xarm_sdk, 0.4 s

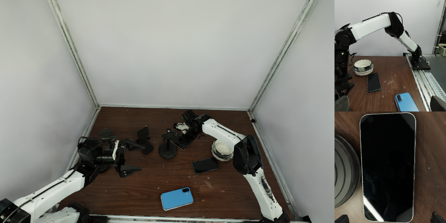R 431 -62 47, 17 24 -96, 78 -63 -1, 89. L 194 155 269, 1 -100 -1, -100 -1 2, 88. Camera -124 49 876, 69 0 -72, 3 -100 2
right.set_servo_cartesian([430.6, -61.5, 46.6, -179.2, -16.9, 51.0])
right.set_gripper_position(848)
left.set_servo_cartesian([193.6, 154.8, 269.1, 111.8, -88.9, -20.9])
left.set_gripper_position(842)

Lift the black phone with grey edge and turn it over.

right.set_servo_cartesian([430.2, -59.8, 25.9, -179.1, -17.0, 51.1])
right.set_gripper_position(850)
left.set_gripper_position(850)
